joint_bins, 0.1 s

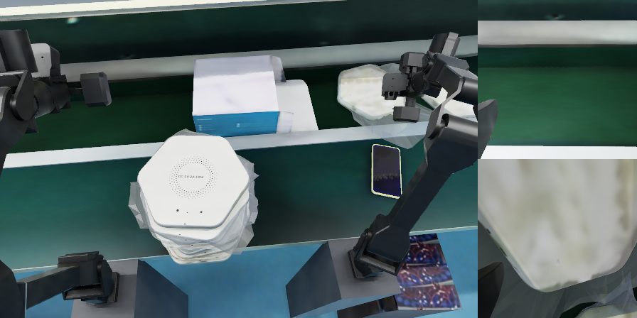R joints -28 117 87 -29 -9 -103, 455 -521 78, 51 -10 -85, 83 -19 52, 86. L joints 0 70 73 -43 0 0, 355 308 288, 77 1 -64, 1 -100 -1, 86. Camera -124 2 764, 50 -4 -86, -9 -100 0

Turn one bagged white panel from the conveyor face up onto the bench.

128 128 129 127 128 128 255 128 128 128 128 128 128 255
